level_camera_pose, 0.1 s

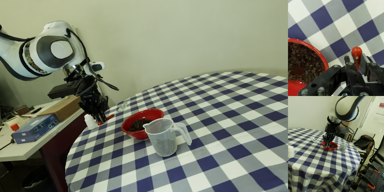R -240 230 590, 0 100 1, -91 0 43, 17. Camera 329, -10 31 95, 95 32 0
R440558398500600501409500543017

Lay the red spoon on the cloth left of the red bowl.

R437567399503600505410500544000
